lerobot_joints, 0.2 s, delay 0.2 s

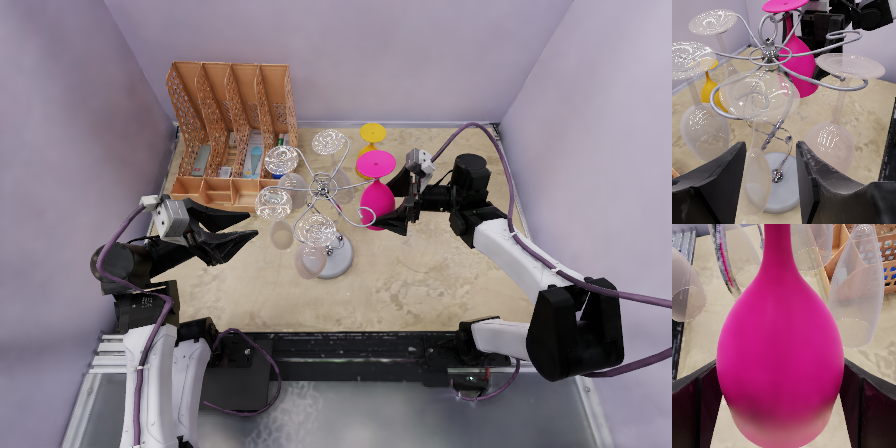R joints 11 75 44 12 -69 -10, 278 -87 235, 15 98 -12, 98 -16 -12, 79. L joints 13 27 29 19 72 -21, 179 173 333, 48 -87 10, -87 -49 0, 35. Camera -112 11 856, 48 -1 -87, -1 -100 0
{"right_j1.pos": 11.1, "right_j2.pos": 74.6, "right_j3.pos": 44.2, "right_j4.pos": 12.3, "right_j5.pos": -69.2, "right_j6.pos": -10.3, "right_grip.pos": 89, "left_j1.pos": 12.8, "left_j2.pos": 26.9, "left_j3.pos": 29.4, "left_j4.pos": 19.4, "left_j5.pos": 72.4, "left_j6.pos": -20.7, "left_grip.pos": 40}

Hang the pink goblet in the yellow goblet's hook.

{"right_j1.pos": 11.0, "right_j2.pos": 77.5, "right_j3.pos": 45.9, "right_j4.pos": 15.3, "right_j5.pos": -71.4, "right_j6.pos": -7.5, "right_grip.pos": 73, "left_j1.pos": 12.8, "left_j2.pos": 26.9, "left_j3.pos": 29.4, "left_j4.pos": 19.4, "left_j5.pos": 72.4, "left_j6.pos": -20.7, "left_grip.pos": 40}
